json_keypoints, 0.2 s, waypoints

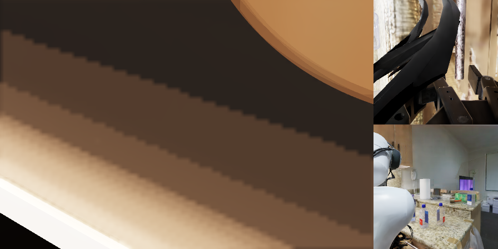R 336 292 -81, 89 -20 -42, -42 1 -91, 37. Camera -23 871 741, 40 -67 -63, -86 -51 0
{"arm": {"points": [229.6, 315.8, -31.5, 348.0, 291.5, -55.8, 324.0, 291.9, -107.1]}}

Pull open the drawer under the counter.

{"arm": {"points": [227.3, 310.1, -32.5, 345.3, 285.4, -58.5, 320.2, 285.6, -109.8]}}
